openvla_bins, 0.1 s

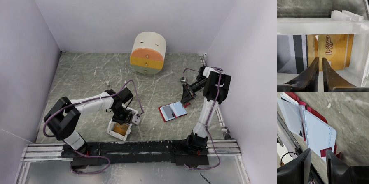R 290 61 1032, -76 55 35, 54 23 81, 24. L -94 182 921, 31 70 64, -37 71 -60, 4. Camera 938, 4 -51 -86

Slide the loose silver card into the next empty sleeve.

128 128 128 128 128 128 68 127 131 127 124 127 129 0
